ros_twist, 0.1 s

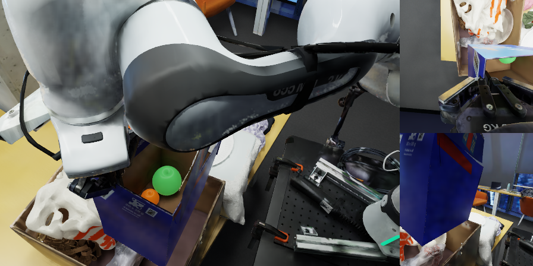R 599 373 574, 7 2 -100, -6 -100 -3, 7. Camera 371 536 1010, 26 -57 -78, -91 -41 0

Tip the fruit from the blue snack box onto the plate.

twist: {linear: {x: 0.028, y: -0.283, z: 0.058}, angular: {x: 0.21, y: 0.01, z: -1.03}}
gripper: {position: 0.000}
